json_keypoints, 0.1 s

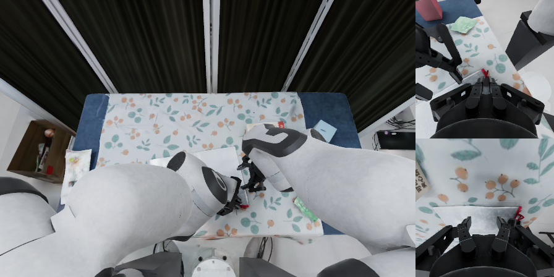R 388 -112 52, -11 49 -87, -98 -20 1, 59. L 298 -91 40, -18 -55 -82, -95 31 0, 11. Camera 194 -20 864, 39 5 -92, 6 -100 -3
{"right": {"points": [401.0, -170.1, 156.3, 426.7, -103.7, 51.8, 349.2, -120.0, 52.5]}, "left": {"points": [319.5, -25.5, 138.3, 283.0, -86.6, 40.4, 312.7, -96.1, 40.3]}}

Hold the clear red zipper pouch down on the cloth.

{"right": {"points": [402.3, -168.1, 155.2, 428.1, -101.6, 50.9, 350.5, -117.9, 51.4]}, "left": {"points": [319.6, -25.8, 137.8, 288.6, -88.5, 39.7, 308.1, -94.7, 39.7]}}
